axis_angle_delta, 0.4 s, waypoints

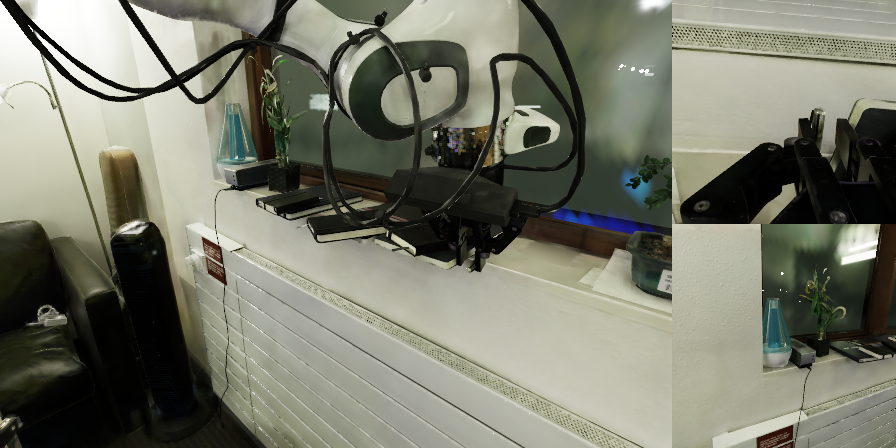R 663 -311 21, 32 3 -95, -5 100 2, 23. Camera 189 -489 250, 69 64 -34, 68 -74 -2

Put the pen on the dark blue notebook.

position: 0.8 -0.6 -1.2; rotation: -0.46 -0.87 -0.18 1.6; gripper: 2.2
